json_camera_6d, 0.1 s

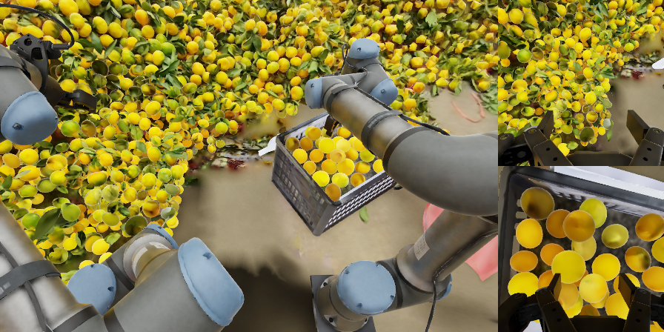R 302 -132 1027, -2 58 82, 69 -58 43, 71. L -425 -136 721, -1 12 99, 100 -2 1, 87. Camera 1125, 2 -57 -82
{"right": {"position": [0.302, -0.132, 1.027], "rotation": [-0.722, -0.573, 0.389, 0.692, -0.583, 0.426], "gripper": 0.071}, "left": {"position": [-0.425, -0.136, 0.721], "rotation": [-0.020, -0.993, 0.116, 1.000, -0.019, 0.010], "gripper": 0.087}}

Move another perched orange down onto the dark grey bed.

{"right": {"position": [0.280, -0.109, 1.012], "rotation": [-0.736, -0.561, 0.379, 0.676, -0.596, 0.433], "gripper": 0.072}, "left": {"position": [-0.425, -0.136, 0.721], "rotation": [-0.020, -0.993, 0.116, 1.000, -0.019, 0.010], "gripper": 0.088}}
